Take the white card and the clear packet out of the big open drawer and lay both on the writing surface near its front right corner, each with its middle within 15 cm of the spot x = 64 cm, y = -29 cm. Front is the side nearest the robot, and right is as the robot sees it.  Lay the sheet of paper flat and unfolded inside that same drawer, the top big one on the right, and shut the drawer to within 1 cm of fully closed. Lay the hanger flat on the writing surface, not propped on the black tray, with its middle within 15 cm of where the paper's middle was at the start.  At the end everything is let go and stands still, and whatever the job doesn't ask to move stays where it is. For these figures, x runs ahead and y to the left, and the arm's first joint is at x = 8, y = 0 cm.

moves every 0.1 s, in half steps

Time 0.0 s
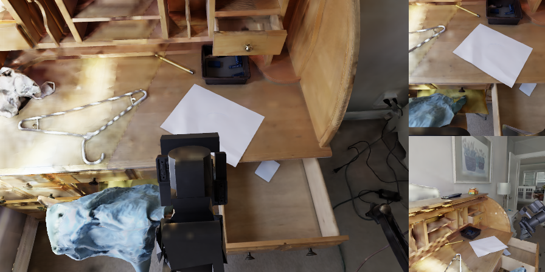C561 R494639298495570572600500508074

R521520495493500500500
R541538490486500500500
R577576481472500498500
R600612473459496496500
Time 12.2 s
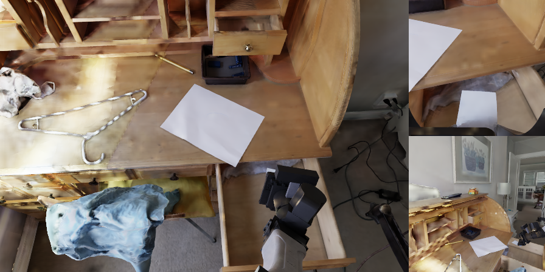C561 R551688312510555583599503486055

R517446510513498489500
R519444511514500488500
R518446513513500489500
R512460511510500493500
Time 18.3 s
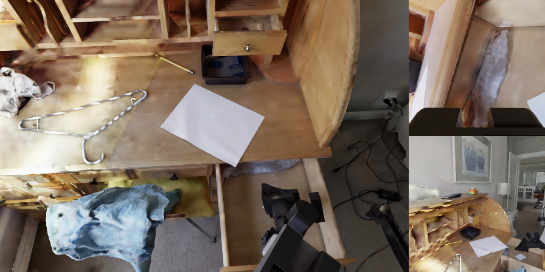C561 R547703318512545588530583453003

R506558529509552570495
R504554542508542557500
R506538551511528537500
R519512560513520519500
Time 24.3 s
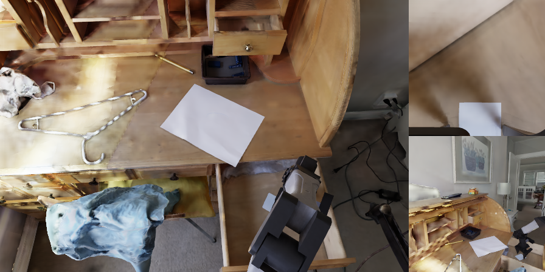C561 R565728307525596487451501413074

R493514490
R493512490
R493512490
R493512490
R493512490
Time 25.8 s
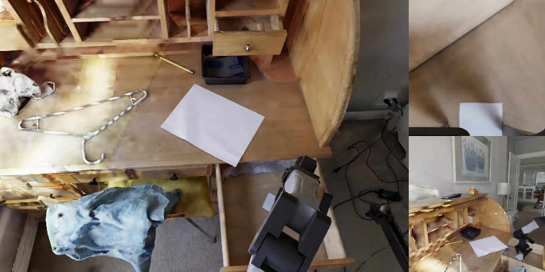C561 R565728306525596486451501413068

R491506489498500503476
R497504498502500501490
R497498498
R497498498
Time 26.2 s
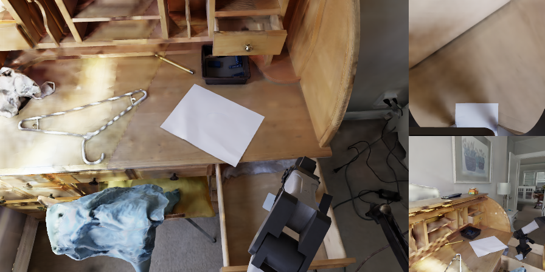C561 R565728306525596486451500413056

R497498498
R496482499499496502506
R494466498499490502500
R493436503500480500500
R493404507501468498500
R496380517506456495500
R505366528511446491500
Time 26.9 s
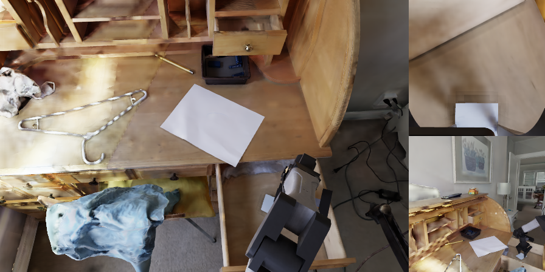C561 R562721305525596487463497407056

R505370528511436488500
R501384520508426489500
R496396517506418487500
R492400514505412486500
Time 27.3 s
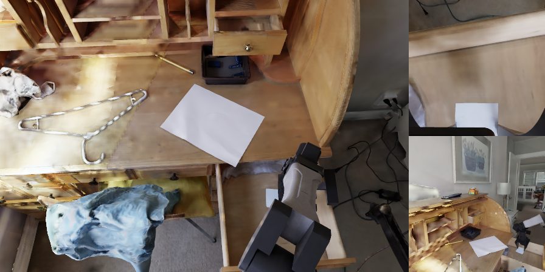C561 R562708308533594500496501400056

R491398516505408486500
R490396517505406486500
R490398517506404487500
R488398516506404487500
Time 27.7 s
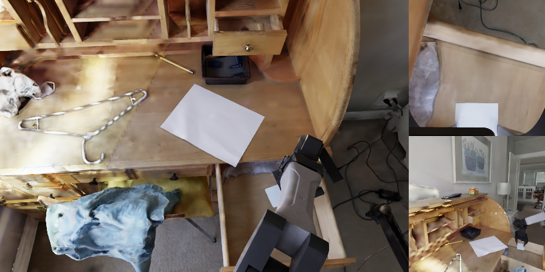C561 R561697310535593515538501408056

R488400516506404487500
R487398518508402486500
R488408516509416487500
R490418515509428487500
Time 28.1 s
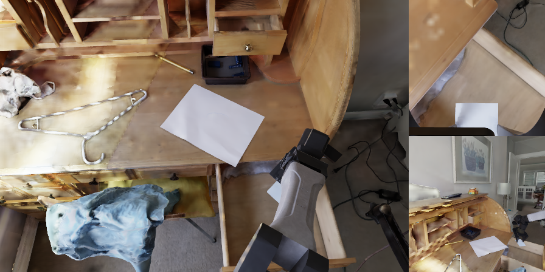C561 R560687312529591529572500431056

R492436511509450491500
R493452510509468494500
R494458508508480496500
R495458507510488497500
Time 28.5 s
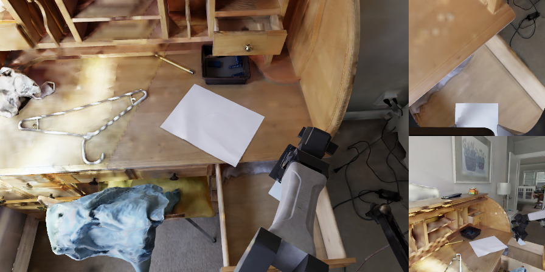C561 R559686312526591533581498442056

R497458508510490497500
R497458508510492497500
R498462506510494497500
R498476503506498499500
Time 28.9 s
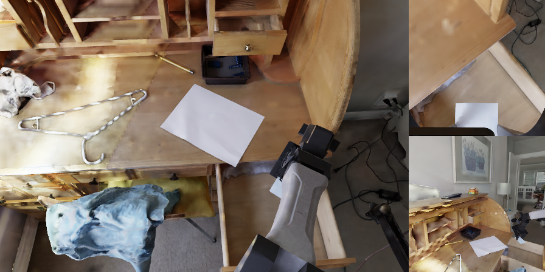C561 R559681313526589538583499444056

R497492500
R498504499
R500506497
R500506497
R500506497
R500506497
R501506498
R501506498
R500504500
R500504500
R500504500
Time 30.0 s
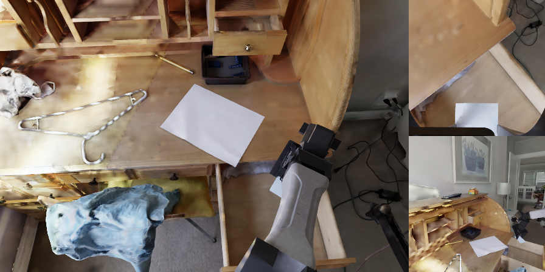C561 R559680313526589538583500445056

R499502519500488500500
R497500539501478498500
R493496579505456496500
R491488609508440496500
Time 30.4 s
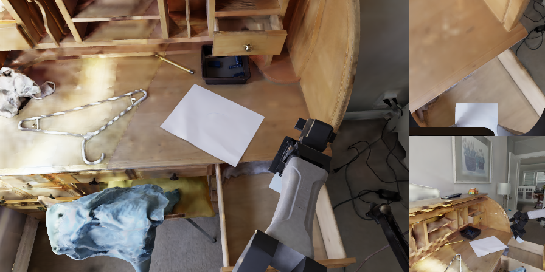C561 R558680319521589540589500454056

R488484624511428495500
R487484626513424495500
R488494617513432495500
R490504608512440494500
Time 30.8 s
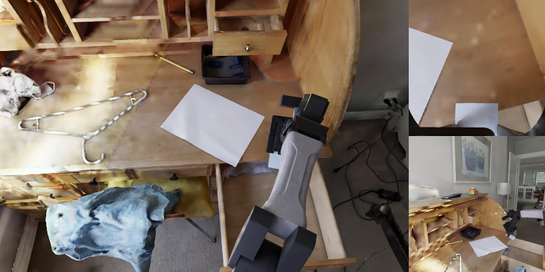C561 R555679337506587548599501486056

R493520586508456496500
R495530570508468496500
R498534548507482497500
R501534533504490498500
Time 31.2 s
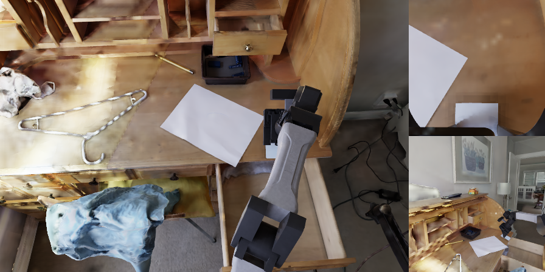C561 R554684346499587550600501501056

R502524521504494498500
R503518520505494496500
R501510516505496496500
R500514507
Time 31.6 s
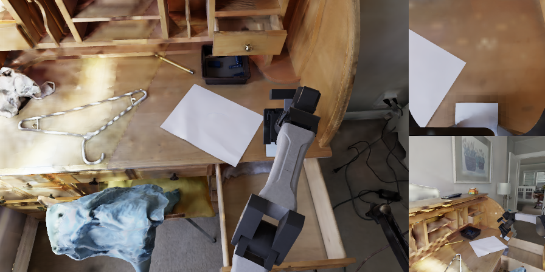C561 R555685348500585552600499502056

R496514502
R496512502
R496512502
R496512502
R496512502
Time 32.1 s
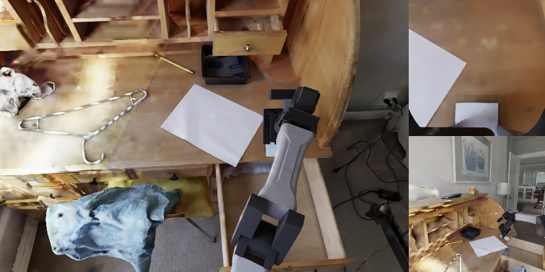C561 R555686348500585552600499502056

R497512500
R498510499
R498508499
R500508497
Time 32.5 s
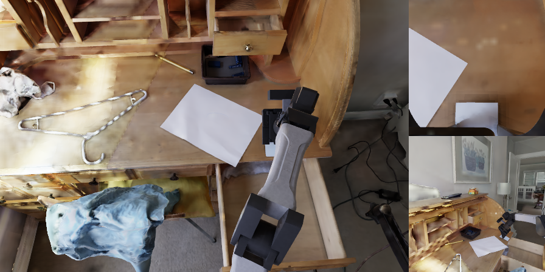C561 R554686349500585552600499503056

R501506498
R501506498
R501504498
R501504498
R500504500
hold
R500502500499500502518
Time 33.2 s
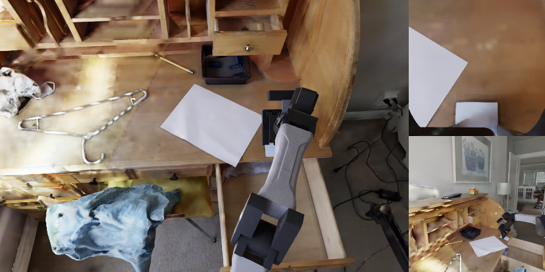C561 R554687348499586552600499503059

R500500500500500500518
R502492504503500500511
R511490505
R509492501
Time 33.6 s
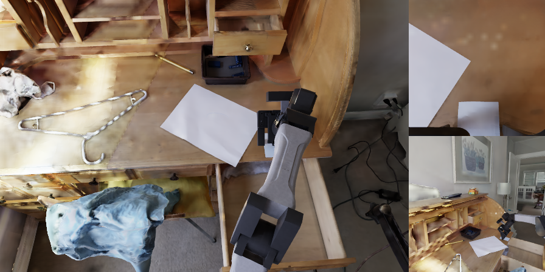C561 R553688348498586551600500504074

R509492501
R507472505505500496500
R507452507509500494500
R507414510516500492500
R508376513524502490500
R511360505529506494500
R511348495531510498500
R505384469524518515500
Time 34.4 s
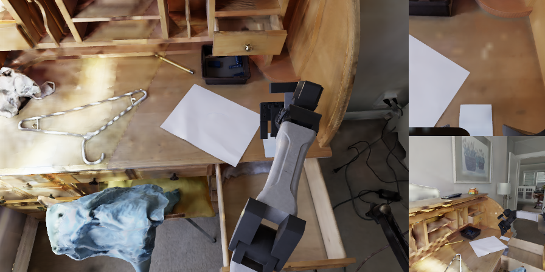C561 R554675350501580560600497503074

R504432446516526529500
R500474427511532540495
R493492417508534545495
R478488413508532547500
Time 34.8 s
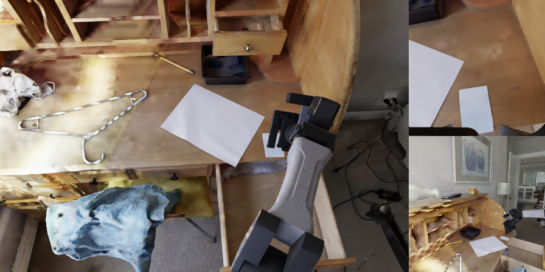C561 R555676339497578563598513488068

R470476415513532548500
R464470413515532548500
R459470409514532546500
R462494429516538550489
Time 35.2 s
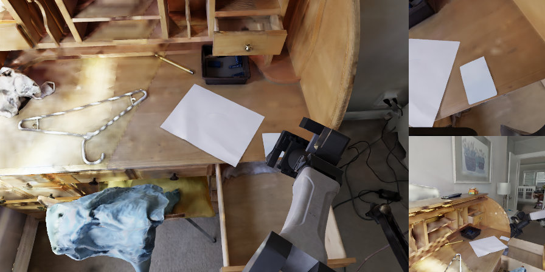C561 R552678326492574567590534473065

R466516451517544552489
R473548479520552558482
R479568495520558565489
R480572498521562574479
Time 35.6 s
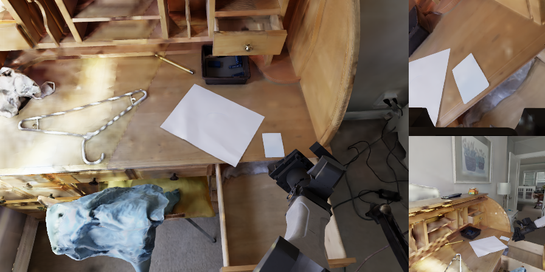C561 R551686326496559581573557462037

R475588490517562583489
R463592469514560591478
R459578461516556592491
R462558463516548588486
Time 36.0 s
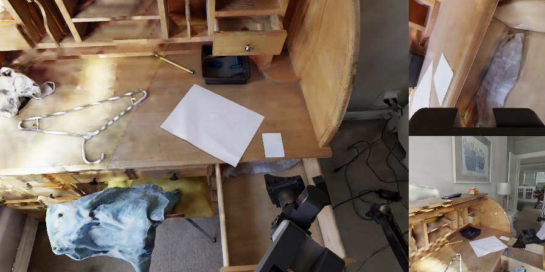C561 R548700324502545589538582457007

R466548471515540582500
R477556494508530565493
R486564512503520551500
R494560523501512533500
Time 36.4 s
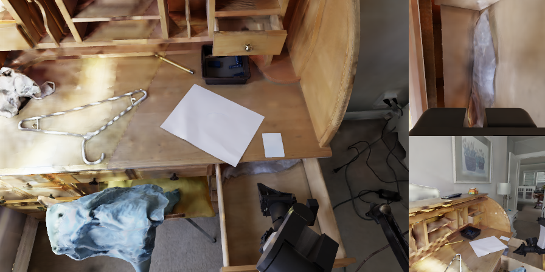C561 R545712322503542591507590458000

R506540536504508518500
R506510533504506508500
R504492525504504505500
R504486515
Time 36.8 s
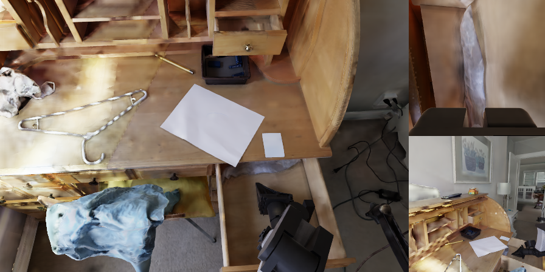C561 R545717325503542591502591458000

R506486512
R506488512
R505488511
R503490510
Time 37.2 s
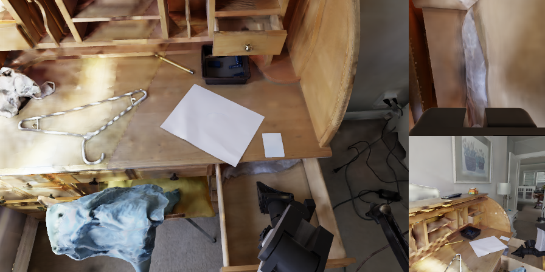C561 R546716326503541591500591459000

R501492506
R501492506
R502492504
R502494504
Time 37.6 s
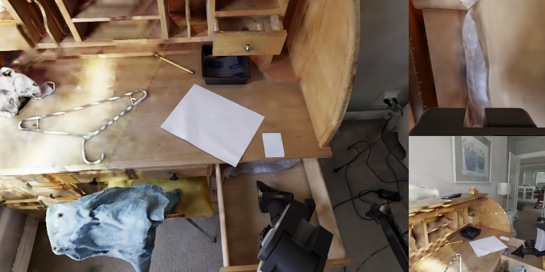C561 R546716326504541591500591459000

R500494503
R502494501
R500496500
R502496501
R502496501
R502496501
R502496501
R502496501
R502496501
R502496501
R500496514501502498500
R499498529501504498500
R497502552498508499500
R497510567496512502500
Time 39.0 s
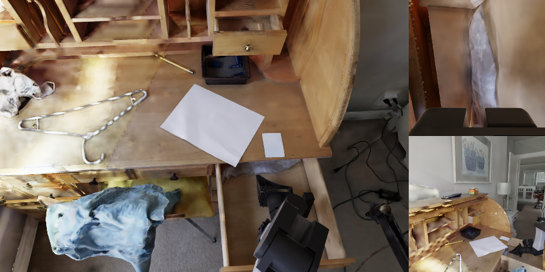C561 R546714333505540592501592460000

R498518575493514503500
R500528573492516504500
R500542566489518505500
R500552559488520506500
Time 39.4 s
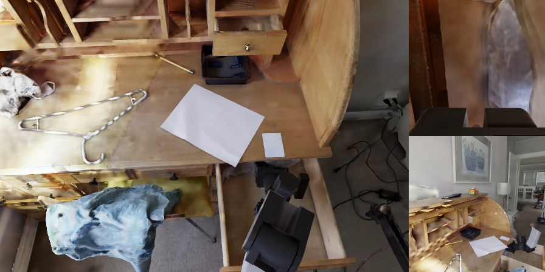C561 R545712347509540591500592460000

R501560547488518506500
R502562538491516506500
R505572531490514503500
R510588531490518500500
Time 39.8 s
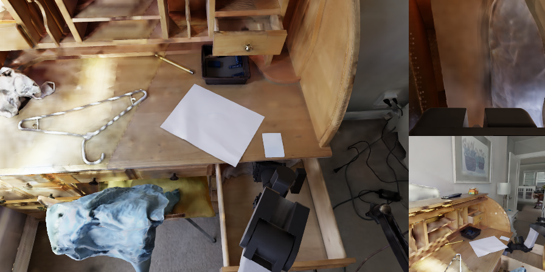C561 R543712351506539592497592461000

R514596532488522496500
R515604530485524497500
R500500500500500500500
R500500500500500500500
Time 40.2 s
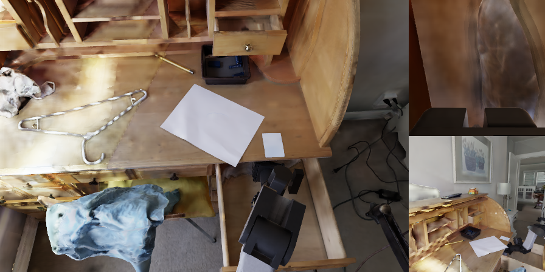C561 R544717352509542590496591458000

R491476489503494502500
R497482500
R500492497
R501492496
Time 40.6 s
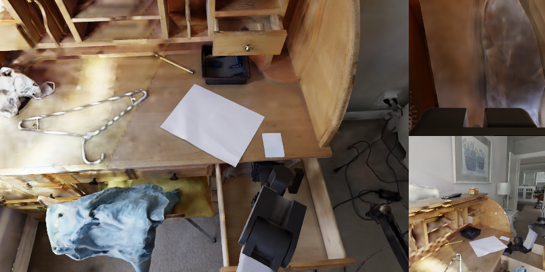C561 R543715352508541591496591459000

R501492496
R500494497
R500494497
R501496496
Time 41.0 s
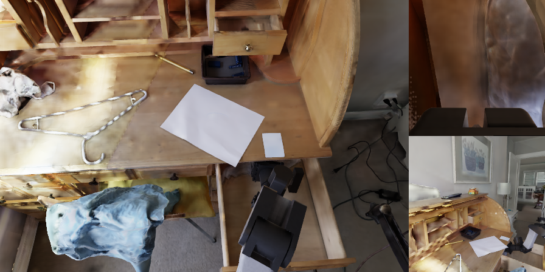C561 R543714352506540591497592460000

R501500496
R501502496
R501502496
R503508495497502500500
R503514495497506500500
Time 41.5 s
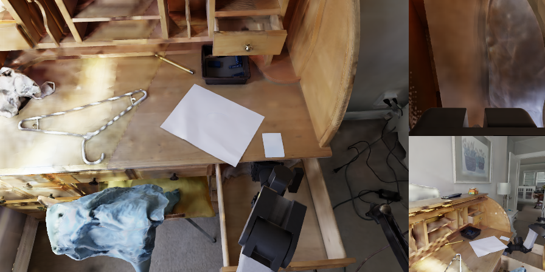C561 R542714352506540592497592460000

R505524496496508499500
R507536497493512500500
R507546500491512499500
R508556503491512499500
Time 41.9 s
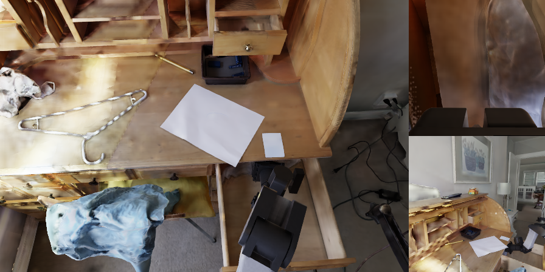C561 R544714352509540591497592460000

R505566506490512500500
R506574509490512500500
R501576508489510502500
R496570509490508503500
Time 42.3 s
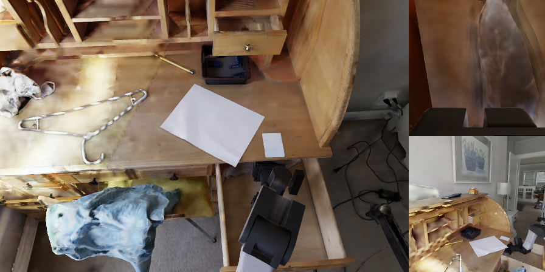C561 R546718353514541590496591459000

R493558507492506501500
R490552503492504501500
R490550500492502501500
R490550500493502503500
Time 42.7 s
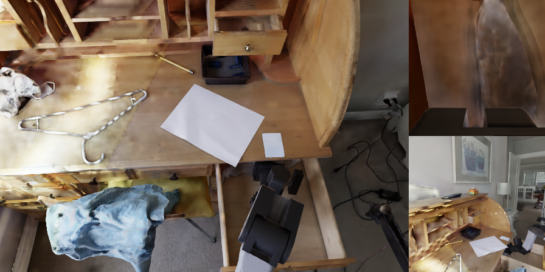C561 R546719354515541590496591459000

R490550500493502503500
R491550499492502501500
R491544496493502503500
R492528497494502501500
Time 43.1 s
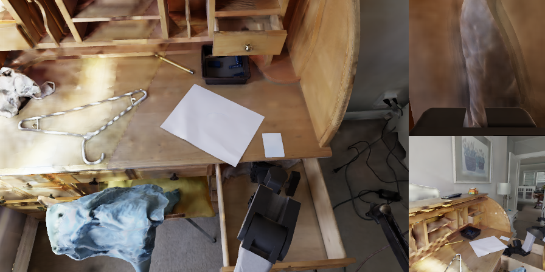C561 R545724353515543589495590457000

R497512500
R500506500
R500506497
R500506497
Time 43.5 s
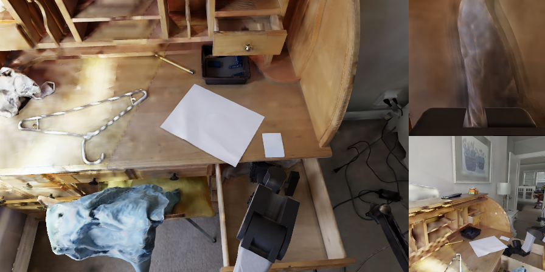C561 R545724354515544589495590457000

R500504497
R500504497
R500504497
R500504497
R500504497
R500504497
hold
R502504487496500502500
R503504475
R506504453490500503500
R507506431486498502500
R513502416480498503500
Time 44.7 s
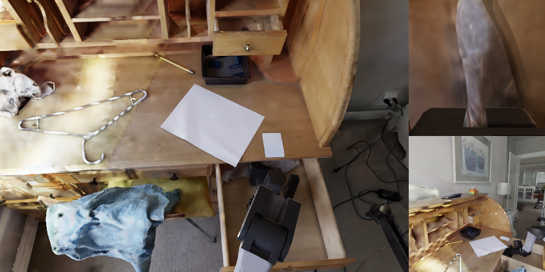C561 R544725349514547587493588453000

R519506408479498502500
R521504405474498502500
R518506402472498502500
R519504401468498500500
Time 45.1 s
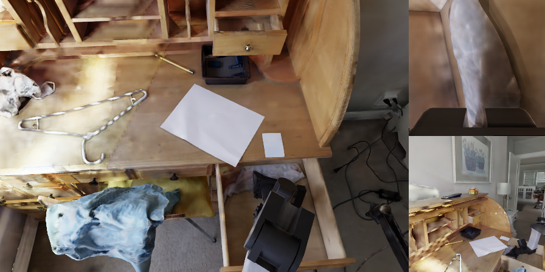C561 R546725337512559580490581442000

R517506399468498500500
R518506398468498497500
R520506396468498497500
R521506397468498497500
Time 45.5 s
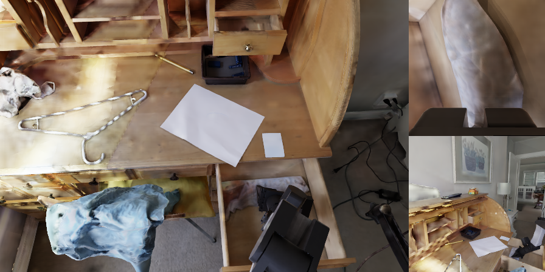C561 R548726324509572569487569429000

R522506396468498497500
R520506409472498495500
R518506419476498495500
R513492443483500493500
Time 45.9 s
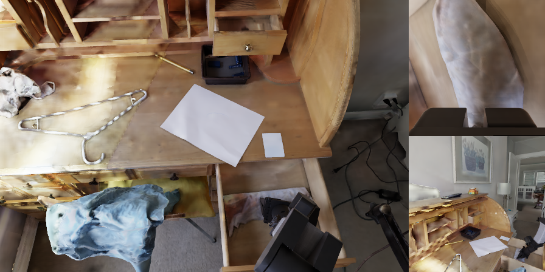C561 R549726313506580559487560421000

R513478458489500492500
R509460467490500486514
R508442474493498483508
R508436479489492470512
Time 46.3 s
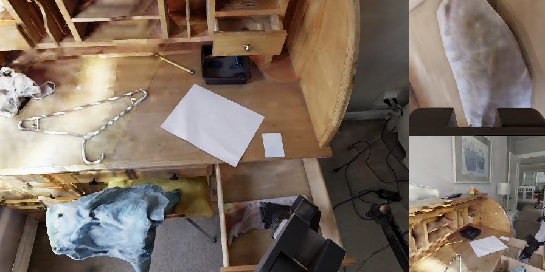C561 R549724307508585552488553416010

R504436483487488459500
R498442486483482448514
R490452483479478443507
R492458477476478441513
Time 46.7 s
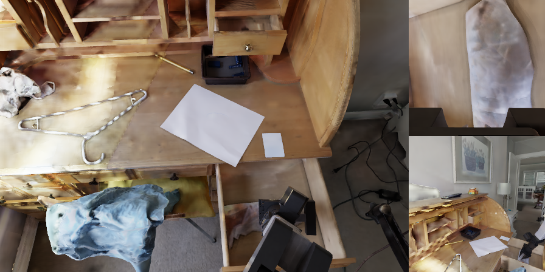C561 R546719305521587544507544410024

R495462469474480440507
R498462469473480437513
R498460472473480437508
R499458470473482437514
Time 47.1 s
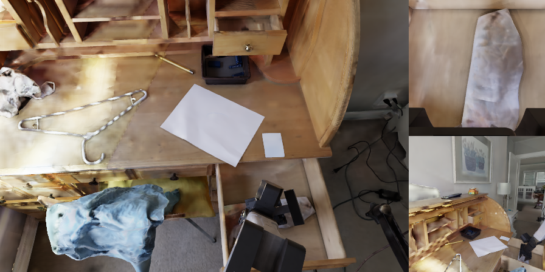C561 R542717301540585534529523407042

R501454471473482437508
R506456475478486445500
R509458480484488454500
R513462485493494468500
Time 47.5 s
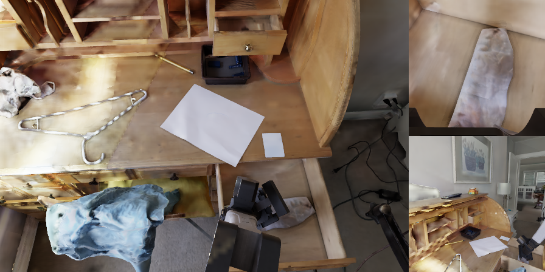C561 R540715297557577527541502409049

R514466490499498480500
R513468499505500489500
R508468506507498493500
R505470506508498496500
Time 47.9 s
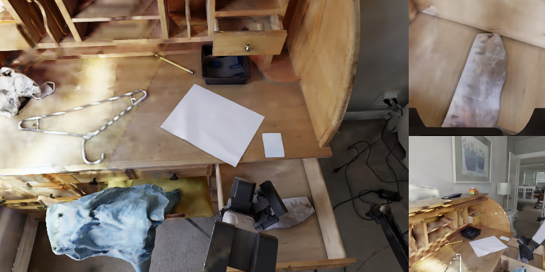C561 R541714296561575525541497409049

R503470507508498496500
R501476508507498497500
R500488503
hold
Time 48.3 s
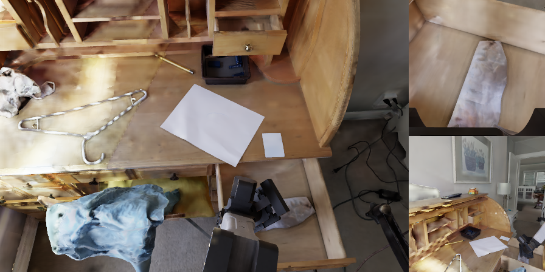C561 R542711297562573528542499409049

hold
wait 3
R505510506501506498500
R513520509502512497500
R526542516503524492500
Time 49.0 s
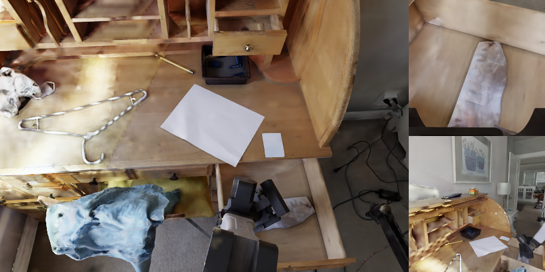C561 R542711297564572528540500408049

R536562518503534490500
R537568521505536489500
R534562521506534487500
R526554518507524490500
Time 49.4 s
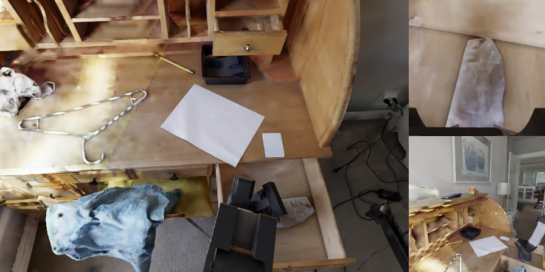C561 R547721299570569518527498404049

R517550514505516493500
R510540510502510497500
R506532509502508497500
R505522511504506498500
